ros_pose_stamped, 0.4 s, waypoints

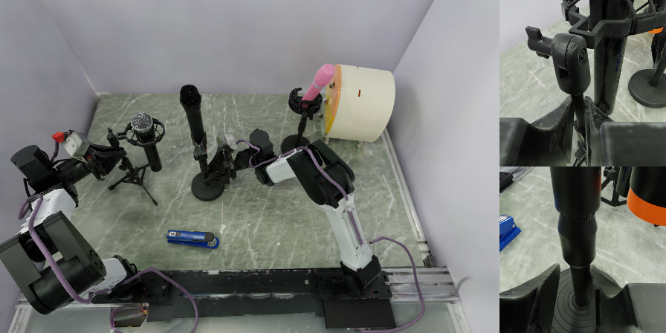R 312 116 82, -28 96 -1, 96 28 -2, 30. L 323 338 202, 70 -71 -5, -71 -70 -7, 11. Camera -124 6 855, 52 -3 -85, -2 -100 2
right_pose: {position: {x: 0.3124, y: 0.1160, z: 0.0821}, orientation: {x: -0.432, y: -0.564, z: -0.414, w: 0.569}}
right_gripper: {position: 0.0304}
left_pose: {position: {x: 0.3232, y: 0.3382, z: 0.2022}, orientation: {x: 0.658, y: -0.300, z: 0.646, w: 0.244}}
left_gripper: {position: 0.0111}

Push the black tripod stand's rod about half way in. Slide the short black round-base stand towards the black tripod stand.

right_pose: {position: {x: 0.3124, y: 0.1161, z: 0.0822}, orientation: {x: -0.432, y: -0.564, z: -0.414, w: 0.569}}
left_pose: {position: {x: 0.3227, y: 0.3416, z: 0.1412}, orientation: {x: 0.683, y: -0.277, z: 0.632, w: 0.239}}
left_gripper: {position: 0.0000}
